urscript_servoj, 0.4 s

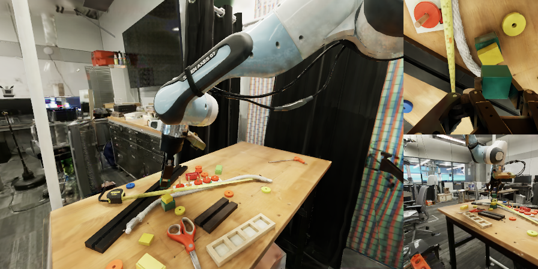R joints 0 24 10 -101 10 133 -58, 680 145 104, 12 21 -97, -87 49 0, 32. Camera 212 400 395, 71 -66 -24, -69 -72 -3
servoj([-0.0009, 0.4217, 0.1785, -1.7563, 0.1819, 2.3194, -1.0180])
rq_move(156)

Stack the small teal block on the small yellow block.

servoj([-0.0006, 0.4490, 0.1812, -1.7939, 0.1835, 2.3814, -1.0265])
rq_move(255)
